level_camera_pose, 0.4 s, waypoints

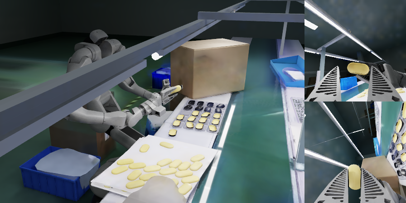R 131 566 1725, 77 -28 58, 7 93 35, 35. L 134 570 1798, 15 -46 -87, -96 12 -23, 90. Camera 803, 0 34 94, 100 0 0
R533641681577472558507593535035 L533643699515454413404512477090

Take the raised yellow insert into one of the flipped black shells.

R533640684577472557505592538025 L533641699515453413404512476090
